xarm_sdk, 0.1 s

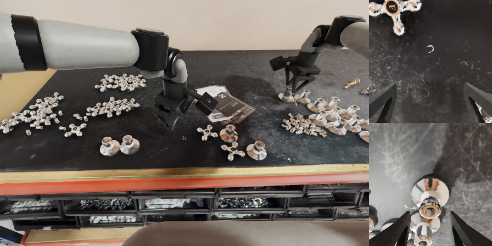R 631 -339 59, 0 1 -100, 100 2 0, 45. L 444 78 75, 0 -1 -100, -86 50 -1, 77. Base. Camera 68 58 439, 70 0 -71, 0 -100 0
right.set_servo_cartesian([630.8, -338.8, 58.6, 179.8, -0.4, 91.1])
right.set_gripper_position(425)
left.set_servo_cartesian([444.5, 78.5, 74.6, -179.5, -0.3, -120.3])
left.set_gripper_position(724)
base.move(0.0, 0.0, 0.0)

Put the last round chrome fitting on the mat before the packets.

right.set_servo_cartesian([631.9, -337.8, 58.9, 179.7, -0.4, 91.1])
right.set_gripper_position(431)
left.set_servo_cartesian([444.2, 93.7, 75.1, -179.5, -0.5, -121.3])
left.set_gripper_position(733)
